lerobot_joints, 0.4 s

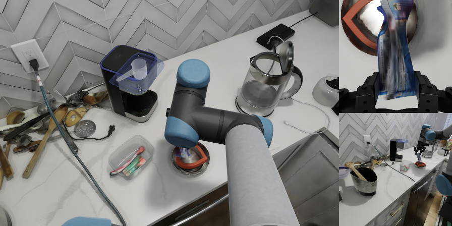R joints -221 -78 111 -131 -89 176, 509 -256 138, 12 -8 -99, 59 81 1, 39. Camera 150 4 819, 51 -28 -81, -47 -88 1
{"j1.pos": -220.7, "j2.pos": -77.9, "j3.pos": 110.7, "j4.pos": -131.1, "j5.pos": -89.1, "j6.pos": 175.8, "grip.pos": 46}

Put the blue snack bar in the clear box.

{"j1.pos": -210.3, "j2.pos": -78.7, "j3.pos": 107.8, "j4.pos": -121.1, "j5.pos": -90.1, "j6.pos": 208.9, "grip.pos": 0}
